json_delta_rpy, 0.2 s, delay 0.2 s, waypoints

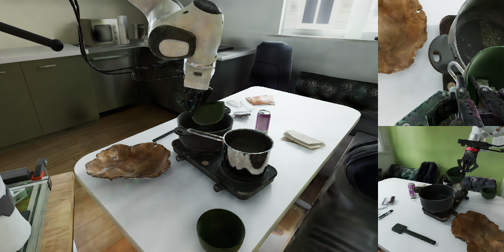R 567 134 261, 6 40 -92, 96 24 17, 10. Camera 296 -521 567, 33 83 -45, 93 -37 0

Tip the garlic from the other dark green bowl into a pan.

{"arm": {"position": {"x": 70.2, "y": 40.9, "z": -14.6}, "rotation": {"roll": -5.2, "pitch": 1.5, "yaw": -0.6}, "grip": 0.00}}
